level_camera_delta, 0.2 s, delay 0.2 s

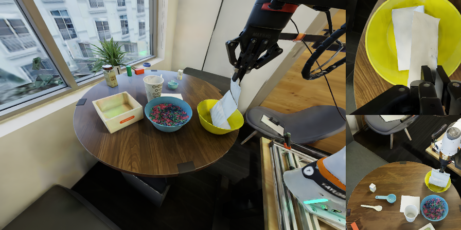R 202 112 311, 0 100 0, -99 0 14, 9. Camera 324, 7 67 74, 100 -10 0

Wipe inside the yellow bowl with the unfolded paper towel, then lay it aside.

R522386522500500500491
